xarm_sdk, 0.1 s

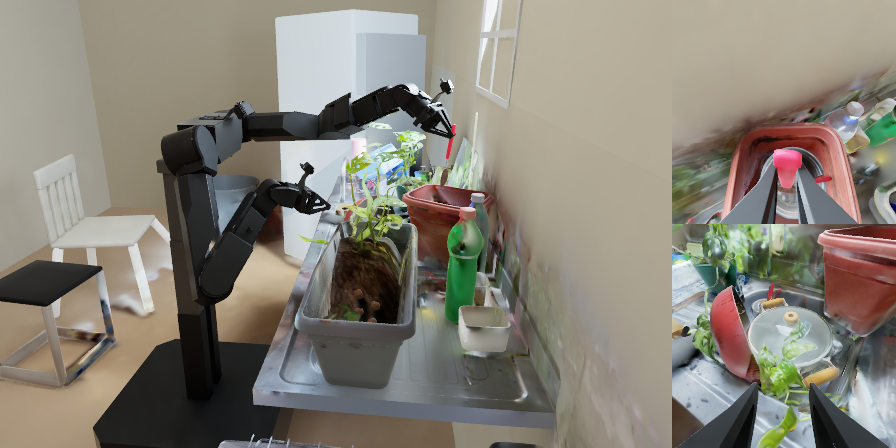R 352 -76 152, 80 48 -36, 51 -86 -1, 39. L 703 -90 372, 74 -35 -58, -42 -91 1, 13. Camera 545 -1481 608, -10 93 -34, 99 11 0
right.set_servo_cartesian([352.0, -76.5, 152.5, -177.8, -68.9, 28.9])
right.set_gripper_position(335)
left.set_servo_cartesian([703.4, -89.9, 371.7, 179.4, -54.5, -24.6])
left.set_gripper_position(110)

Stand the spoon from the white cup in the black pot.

right.set_servo_cartesian([352.2, -76.3, 152.6, -177.9, -68.9, 29.0])
left.set_servo_cartesian([712.3, -107.7, 302.6, 180.8, -53.4, -25.8])
left.set_gripper_position(0)
